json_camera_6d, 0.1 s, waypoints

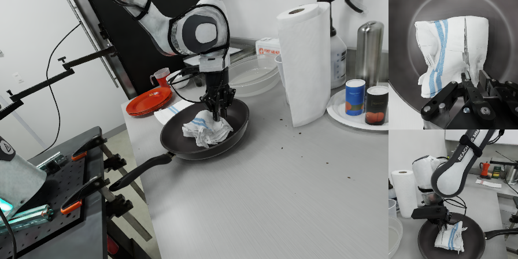R 88 -41 737, 12 90 42, 85 -31 42, 21. Camera 429, -34 -79 -52
{"arm": {"position": [0.088, -0.041, 0.737], "rotation": [-0.507, -0.305, 0.806, 0.853, -0.309, 0.420], "gripper": 0.021}}

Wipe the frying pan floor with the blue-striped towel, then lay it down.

{"arm": {"position": [0.104, -0.018, 0.701], "rotation": [-0.514, -0.313, 0.799, 0.849, -0.318, 0.422], "gripper": 0.000}}
